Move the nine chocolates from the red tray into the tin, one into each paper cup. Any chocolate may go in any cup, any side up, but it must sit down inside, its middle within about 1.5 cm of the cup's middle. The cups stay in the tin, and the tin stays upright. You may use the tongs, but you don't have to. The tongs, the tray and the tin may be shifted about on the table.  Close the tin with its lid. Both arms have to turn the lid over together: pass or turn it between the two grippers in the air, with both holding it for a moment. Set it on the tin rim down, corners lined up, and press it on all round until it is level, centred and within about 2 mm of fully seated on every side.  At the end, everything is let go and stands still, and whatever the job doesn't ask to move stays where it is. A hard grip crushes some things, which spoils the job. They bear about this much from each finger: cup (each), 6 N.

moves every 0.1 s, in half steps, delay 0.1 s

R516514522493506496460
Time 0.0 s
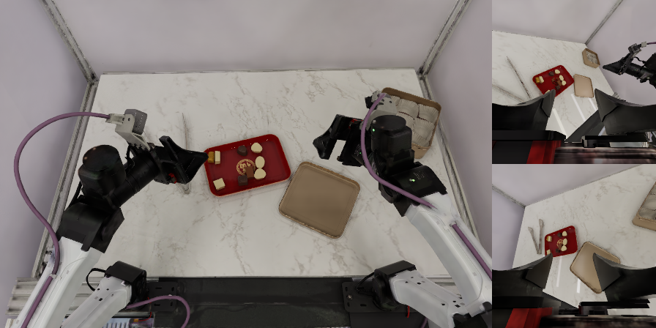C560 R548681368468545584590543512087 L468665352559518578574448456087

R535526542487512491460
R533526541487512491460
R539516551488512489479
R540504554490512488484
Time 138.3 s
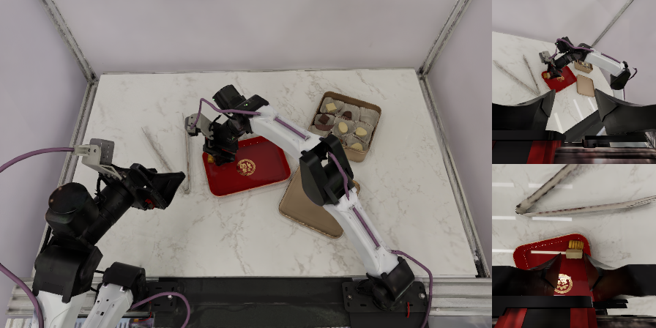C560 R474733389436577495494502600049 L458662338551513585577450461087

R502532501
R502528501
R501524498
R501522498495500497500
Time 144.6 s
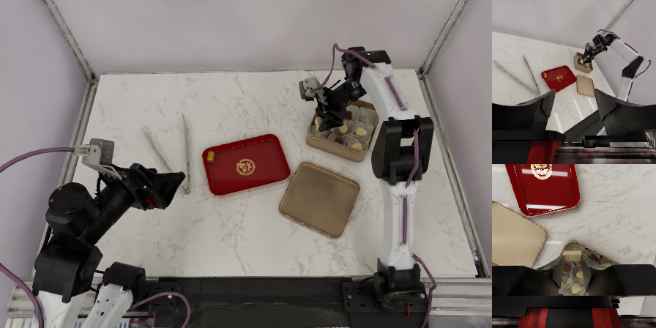C560 R549718406436577498493498600035 L458662338551513585577450461087

R508486529519494503490
R503484529519494503490
R500482527518494505490
R497480528518494505490
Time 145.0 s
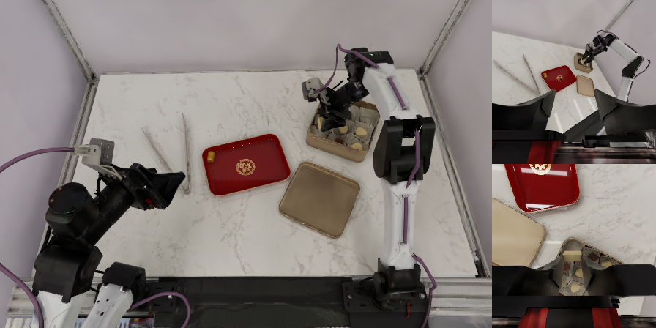C560 R551719407436577498493497600035 L458662338551513585577450461087

R497478528519496503490
R497476528519496503490
R498474526519496503490
R498476521516498504490
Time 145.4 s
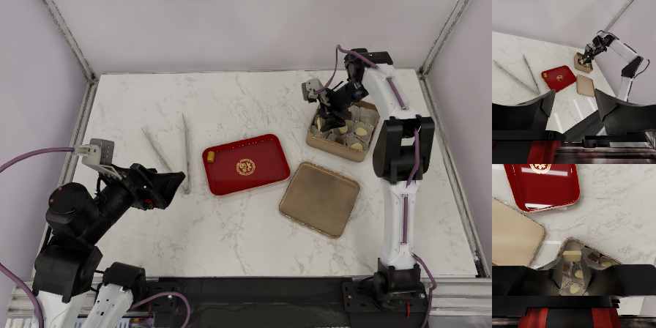C560 R551719407436577498492496600035 L458662338551513585577450461087

R500476518513498502490
R500478513511500501490
R501480507506500501490
R499486502
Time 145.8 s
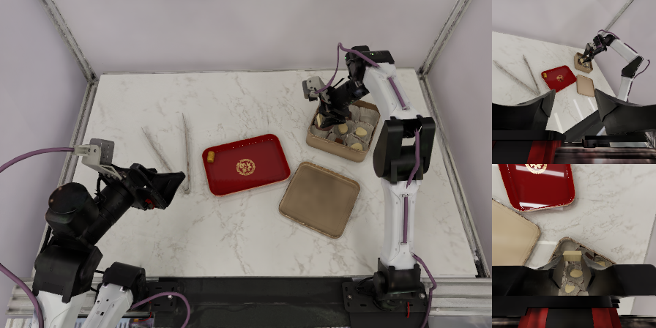C560 R551718410435576501491491599035 L458662338551513585577450461087

R499488497
R499490497
R500492496
R500492496
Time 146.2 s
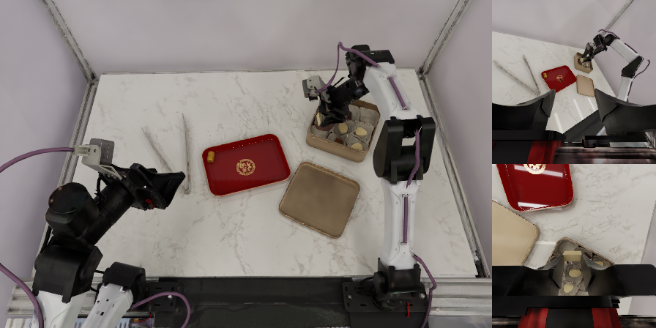C560 R551718410435576502491490599035 L458662338551513585577450461087

R500492496
R499494497
R501496498
hold
hold
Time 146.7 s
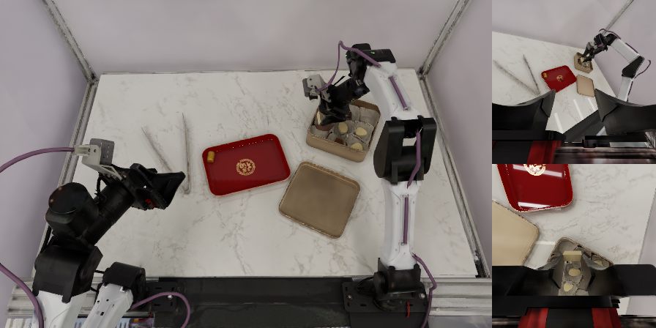C560 R551716410435576503491489599035 L458662338551513585577450461087

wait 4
R499510493
R496516489496500500490
R497532487492500498490
R498544490489500499490
R497564492485500499490
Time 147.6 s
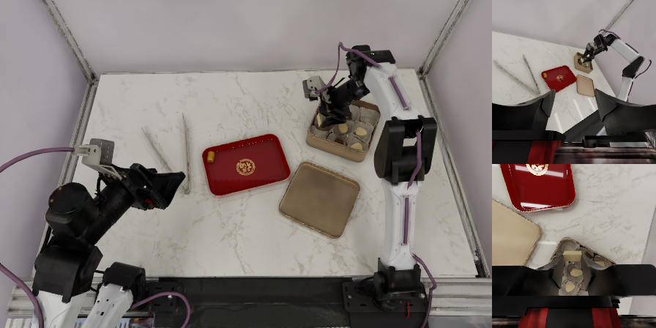C560 R551717409435576501491491599035 L458662338551513585577450461087

R498582490481500497490
R497598487477500497490
R497614485474500498490
R497606485474500498490
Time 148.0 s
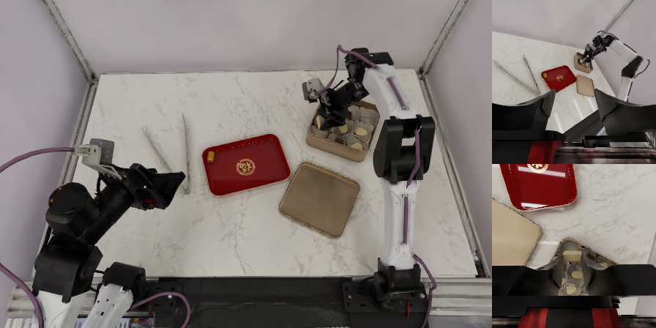C560 R551722408435576498491495599035 L458662338551513585577450461087

R498588486479500498490
R496566489485500499490
R497550492489500499490
R496544494492500498514
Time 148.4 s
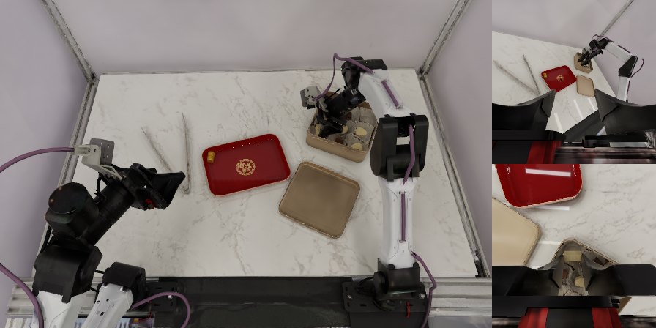C560 R551728408436576494491500600035 L458662338551513585577450461087

R497544492492500498506
R497544492489500499500
R500544491489500499500
R499538493489500499500
